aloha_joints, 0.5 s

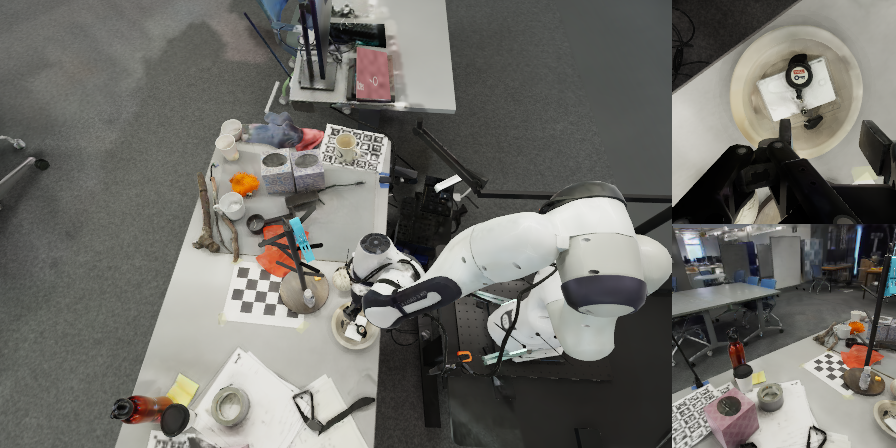R joints 6 9 -11 -142 31 150 7, 481 -21 146, 6 23 -97, 63 75 21, 53. Camera 538 254 1244, 2 -46 -89, -100 -4 0
[0.106, 0.163, -0.198, -2.470, 0.549, 2.610, 0.127, 0.61]

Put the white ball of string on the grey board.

[-0.014, 0.202, -0.167, -2.465, 0.514, 2.708, -0.935, 0.60]
